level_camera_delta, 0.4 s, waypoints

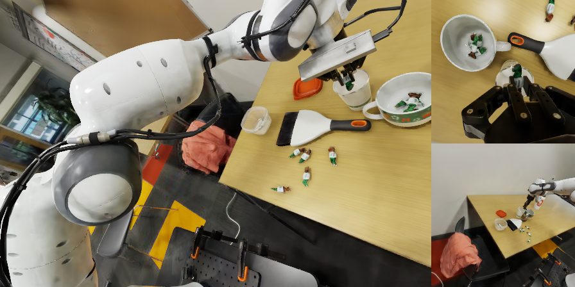R 30 487 476, 2 100 4, -98 1 21, 20. Camera 636, -54 59 61, 74 67 0

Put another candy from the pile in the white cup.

R507502520499501500480
